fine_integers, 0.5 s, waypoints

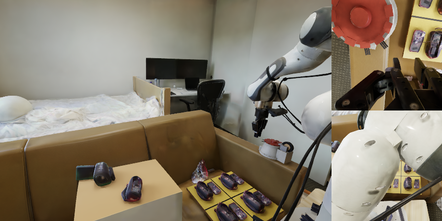R 453 -479 369, -1 5 -100, -2 100 5, 25. Camera 1 467 776, 81 -52 -28, -54 -84 0
45317,-47873,36867,313,-31344,-778,2463

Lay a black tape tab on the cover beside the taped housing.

45487,-53838,35521,1608,-31246,-833,2448
